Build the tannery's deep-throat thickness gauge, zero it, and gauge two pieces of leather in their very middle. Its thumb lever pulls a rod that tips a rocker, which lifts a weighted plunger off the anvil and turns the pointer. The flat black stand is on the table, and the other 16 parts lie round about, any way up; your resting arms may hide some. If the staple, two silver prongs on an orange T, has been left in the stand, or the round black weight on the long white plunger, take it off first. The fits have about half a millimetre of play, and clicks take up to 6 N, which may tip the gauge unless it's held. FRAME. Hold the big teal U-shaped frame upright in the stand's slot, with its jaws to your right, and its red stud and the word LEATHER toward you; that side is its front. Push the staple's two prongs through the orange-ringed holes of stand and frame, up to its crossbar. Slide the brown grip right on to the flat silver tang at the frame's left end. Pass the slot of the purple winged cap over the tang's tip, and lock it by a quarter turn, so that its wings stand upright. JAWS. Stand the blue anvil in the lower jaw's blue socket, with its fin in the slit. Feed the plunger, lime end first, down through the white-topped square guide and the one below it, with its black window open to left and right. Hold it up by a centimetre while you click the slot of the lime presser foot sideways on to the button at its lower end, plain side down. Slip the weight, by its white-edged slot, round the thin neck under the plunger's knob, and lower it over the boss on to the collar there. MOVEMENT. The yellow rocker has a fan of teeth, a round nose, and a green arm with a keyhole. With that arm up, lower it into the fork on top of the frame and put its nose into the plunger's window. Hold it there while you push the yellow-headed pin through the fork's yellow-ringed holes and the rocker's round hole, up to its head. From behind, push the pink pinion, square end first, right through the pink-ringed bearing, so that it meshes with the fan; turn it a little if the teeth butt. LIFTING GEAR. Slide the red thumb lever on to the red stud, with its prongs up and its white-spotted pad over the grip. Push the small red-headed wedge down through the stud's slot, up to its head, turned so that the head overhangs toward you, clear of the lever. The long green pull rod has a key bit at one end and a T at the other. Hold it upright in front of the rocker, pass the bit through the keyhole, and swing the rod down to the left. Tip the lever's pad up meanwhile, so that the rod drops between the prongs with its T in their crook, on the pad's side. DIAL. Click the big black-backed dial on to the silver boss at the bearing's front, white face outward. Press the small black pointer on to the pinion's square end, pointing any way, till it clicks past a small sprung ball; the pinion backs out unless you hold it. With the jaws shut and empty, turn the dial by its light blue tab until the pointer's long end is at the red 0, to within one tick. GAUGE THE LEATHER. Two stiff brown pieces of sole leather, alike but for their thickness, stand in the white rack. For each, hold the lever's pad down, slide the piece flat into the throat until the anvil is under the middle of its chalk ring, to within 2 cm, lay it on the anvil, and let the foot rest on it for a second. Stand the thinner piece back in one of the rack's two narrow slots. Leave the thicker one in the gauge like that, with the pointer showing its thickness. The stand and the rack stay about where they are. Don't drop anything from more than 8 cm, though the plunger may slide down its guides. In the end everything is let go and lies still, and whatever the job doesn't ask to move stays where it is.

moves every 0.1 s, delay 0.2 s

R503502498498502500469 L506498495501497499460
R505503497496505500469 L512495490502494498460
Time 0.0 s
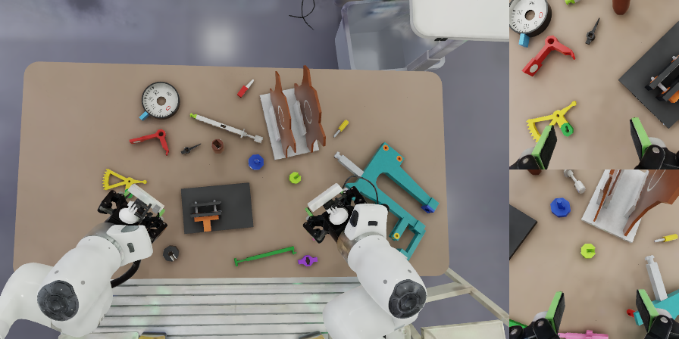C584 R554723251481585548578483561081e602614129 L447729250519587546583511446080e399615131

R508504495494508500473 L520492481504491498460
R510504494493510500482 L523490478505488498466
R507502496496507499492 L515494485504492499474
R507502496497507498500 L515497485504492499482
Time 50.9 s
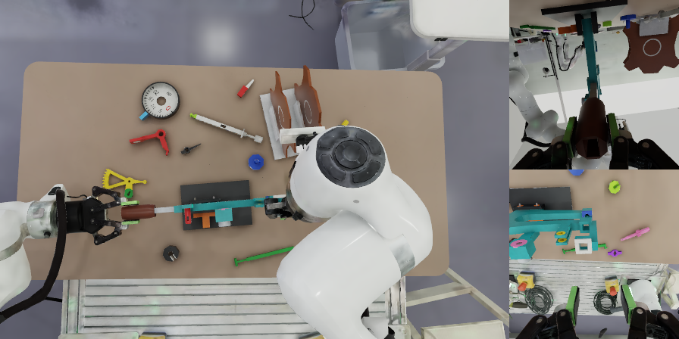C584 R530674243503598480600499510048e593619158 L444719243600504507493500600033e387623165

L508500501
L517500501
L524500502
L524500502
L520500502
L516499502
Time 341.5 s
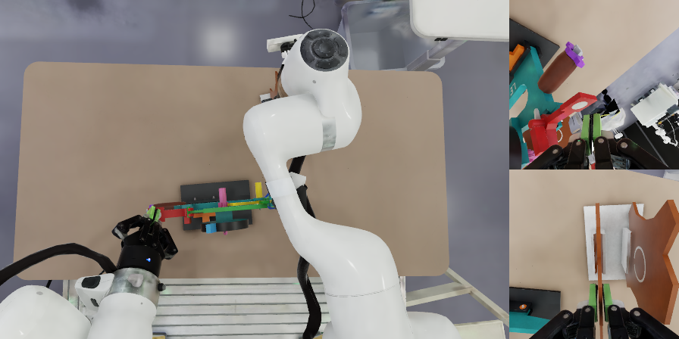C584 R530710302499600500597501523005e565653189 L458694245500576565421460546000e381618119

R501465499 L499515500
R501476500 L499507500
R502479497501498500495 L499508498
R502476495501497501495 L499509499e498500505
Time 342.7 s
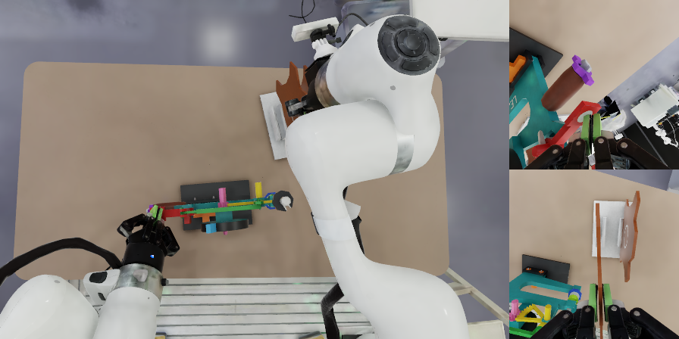C584 R536673292487599506594510532005e574635176 L458702245500576565421460546000e382617122

R516478479502498511495
R515483480502498510495
R518488479502498510495
R520492478502498512495
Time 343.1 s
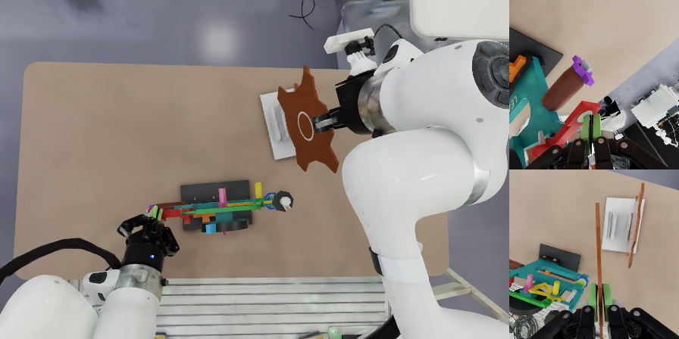C584 R542664285474596507591522535005e583624165 L458703245500576565421460546000e382617122

R519496481501498510495
R521500482501498511495
R520506482501498512495
R518507484501499512495
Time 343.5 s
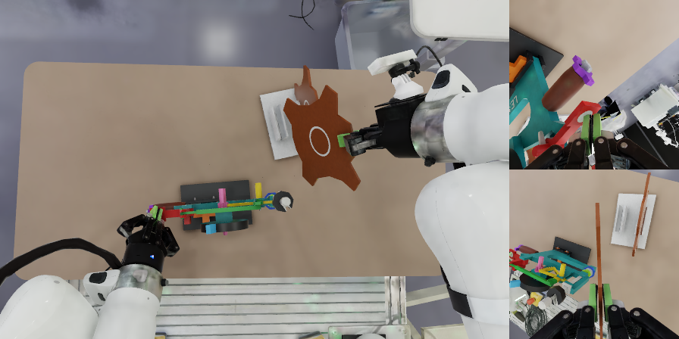C584 R550660277459591508586535538005e598617154 L458703245500576565421461546000e382617122

R521507483500499513495
R519512485500499514495
R517514487500499512495
R518514486500499513495 Le495501503
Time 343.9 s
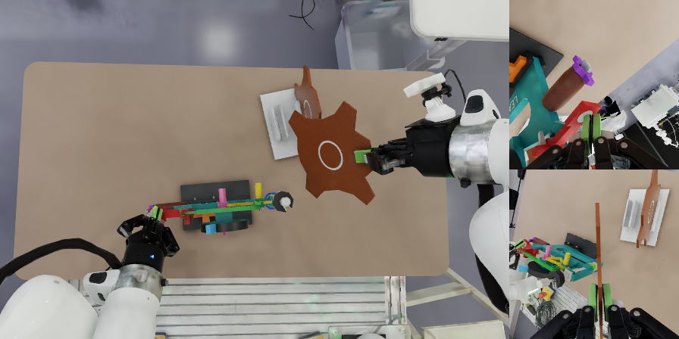C584 R559664269442581507576551540005e613615145 L458703245500576565421461546000e382617122

R515515485499499515495 Le495501504
R513517489499500513495e527505491
R514518488499501513495e531508490
R509517486499500515495
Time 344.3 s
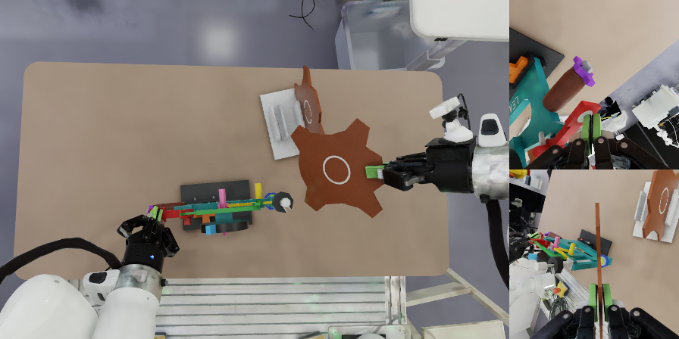C584 R565670263429571506567563540005e623616140 L458703245500577564421461547000e381617123

R510518489499500512495
R510519490498501512495
R506519489497502514495
R506521489498501512495e521509497
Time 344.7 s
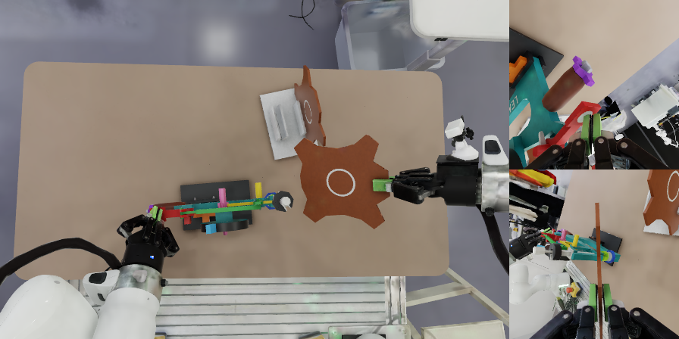C584 R570678257417556504554576538005e635620136 L458703245500576565421461546000e381617123

R508521489498502513495e527512497
R505519490497502514495
R505522491497502512495
R505523492497503511495
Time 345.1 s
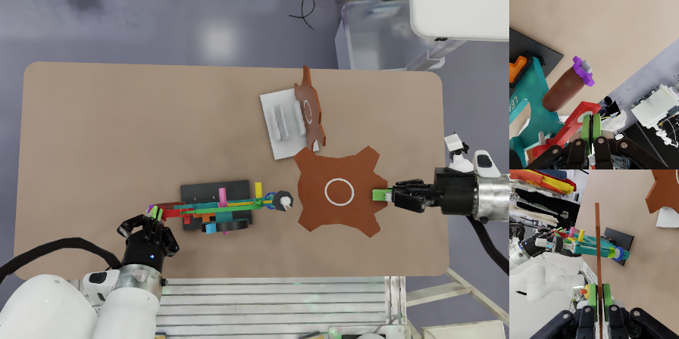C584 R572686252409542504541585534005e642623135 L458703245500576565421461546000e381617123

R502522492496504513495
R502524491496504512495e522514502
R504524491496505511495e526518500
R504522492495505511495
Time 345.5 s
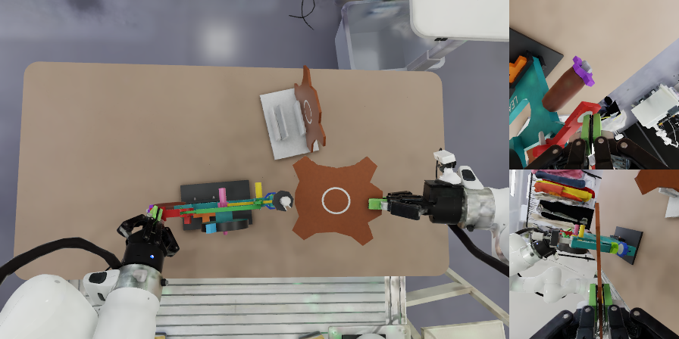C584 R574698246403524506525593526005e650628136 L458703245500576565421461546000e381617123

R502525491495504510495
R502526492495506510495
R503526493493507509495
R503527490494506509495
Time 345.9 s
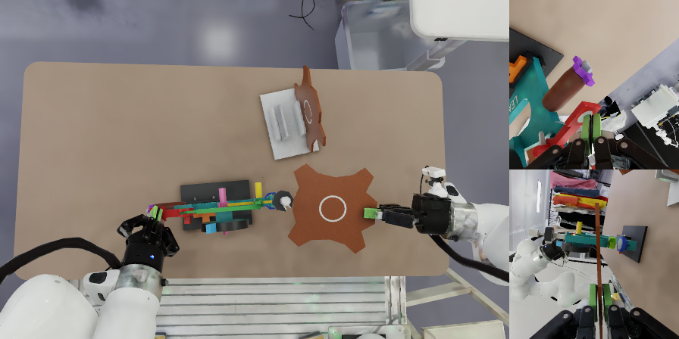C584 R574707243401513510515597519005e658634136 L458703245500576565421461546000e381617123

R503526491494507508495e520520498
R503523494494507506495e517518497
R502523492494507505495
R502513496497504503495
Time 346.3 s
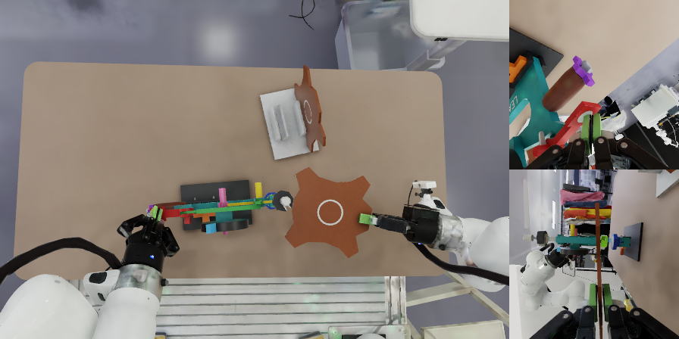C584 R575719238402503519504600507005e664640137 L458703245500576565421461546000e381617123

R500510500498503502495
R497510500497503502495
R496512499497504502495
R498509499498503502495
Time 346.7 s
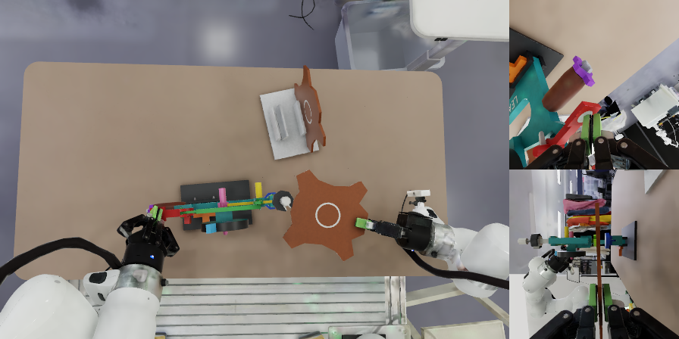C584 R575723236403501523501600503005e667643136 L458703245500576565421461546000e381617123

R500505501
R498503503
R496501505
R495501505 Le496501503
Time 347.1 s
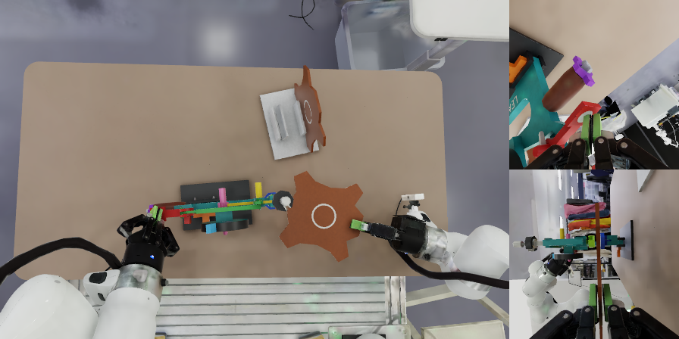C584 R573727235403500525500600500005e668645138 L458703245500576565421461546000e380617123

R495500505 Le496501503
R497500504
R500500503
R502500502
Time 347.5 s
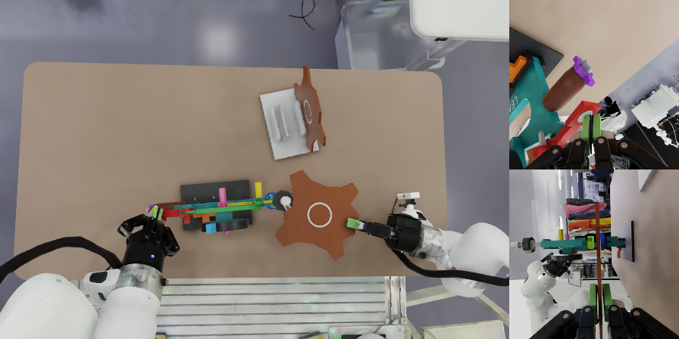C584 R570727236403500525500600500005e669646139 L458703245500576565421461546000e380617124

R502500502
R502500502
R502500502
R502501501
